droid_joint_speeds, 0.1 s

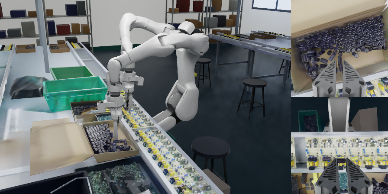R joints 30 -19 -127 -109 7 9 55, 399 10 91, 4 2 -100, -1 100 2, 34. L joints -23 30 140 -60 -125 65 -1, 556 295 53, 0 -1 -100, -27 -96 1, 26. Camera 906 1753 826, -32 -88 -34, -94 34 0

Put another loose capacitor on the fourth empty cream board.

[0.00, 0.00, 0.00, 0.00, 0.00, 0.00, 0.00, 0.75, 0.00, -0.03, 0.01, 0.03, 0.00, 0.02, -0.01, 0.77]
